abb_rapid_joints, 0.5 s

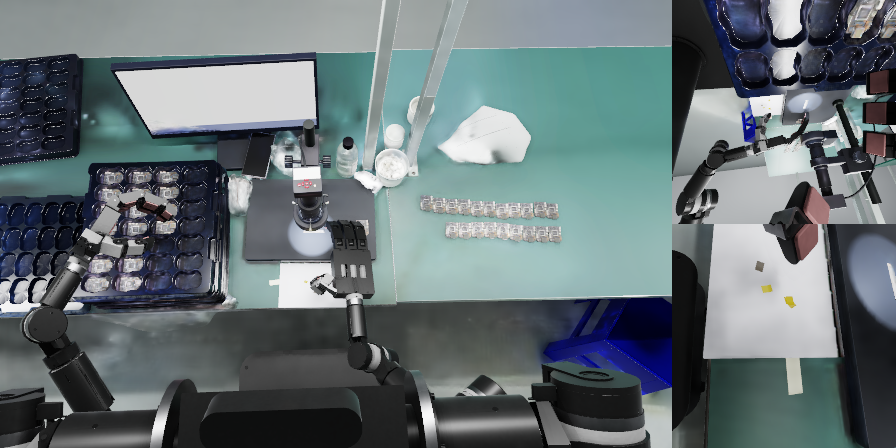R joints 107 -105 -125 -32 59 -43 -34, 436 -50 39, 50 83 -27, 61 -55 -56, 117, tips -36 85 167, 68 209 226, 67 236 200, 67 255 168. L joints 80 85 62 106 118 59 -6, 459 359 331, 25 -88 40, -61 18 77, 86, tips -26 -96 161, 0 -184 190, -5 -210 167, -5 -228 136. Camera 60 -48 1466, 34 -2 -94, -4 -100 1
T_ROB_R: MoveAbsJ [107.4,-105.0,-124.9,-32.0,59.1,-42.6,-34.1], vmax, fine, tool0;
T_ROB_R: g_MoveTo 117.0;
T_ROB_R: Set_thumb [-36.4,84.7,167.2];
T_ROB_R: Set_index [68.3,209.2,225.8];
T_ROB_R: Set_middle [67.5,236.2,200.3];
T_ROB_R: Set_ring [67.2,255.2,167.8];
T_ROB_L: MoveAbsJ [80.2,85.2,62.5,106.1,118.4,59.1,-5.9], vmax, fine, tool0;
T_ROB_L: g_MoveTo 86.3;
T_ROB_L: Set_thumb [-25.9,-95.6,161.3];
T_ROB_L: Set_index [-0.2,-184.3,189.8];
T_ROB_L: Set_middle [-4.7,-209.9,166.5];
T_ROB_L: Set_ring [-4.7,-227.8,136.4];

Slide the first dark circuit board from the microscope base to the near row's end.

T_ROB_R: MoveAbsJ [107.1,-104.6,-124.7,-32.6,59.3,-42.7,-34.1], vmax, fine, tool0;
T_ROB_R: Set_thumb [-36.1,84.6,167.5];
T_ROB_R: Set_index [68.2,209.2,225.8];
T_ROB_R: Set_middle [67.2,236.0,200.2];
T_ROB_R: Set_ring [67.0,255.2,167.9];
T_ROB_L: g_MoveTo 85.9;
T_ROB_L: Set_thumb [-25.3,-95.9,160.9];
T_ROB_L: Set_index [-0.3,-184.2,189.8];
